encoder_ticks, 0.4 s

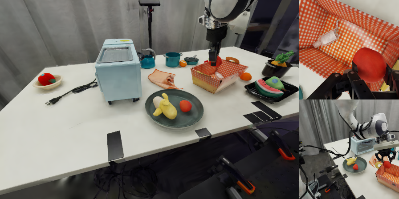R joints -5 9 -3 -126 -26 136 -23, 546 -134 158, 1 -33 -94, -56 78 -28, 42. Camera 133 389 387, 73 -30 -62, -40 -92 -3
1996,2153,2010,614,1748,3592,1782,42

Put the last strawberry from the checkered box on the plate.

2020,2098,2060,563,1871,3575,1694,1
